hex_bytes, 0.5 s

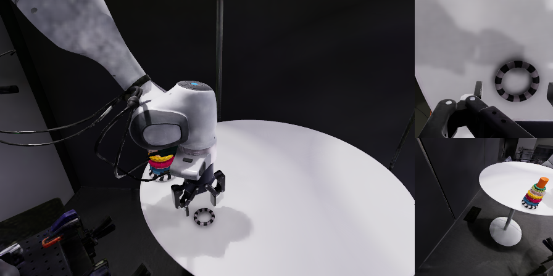R -29 454 425, -1 100 1, 90 1 44, 77. Camera 494, -1 48 88, 100 2 0

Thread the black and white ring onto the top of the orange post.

7FC7FD80480080080021B
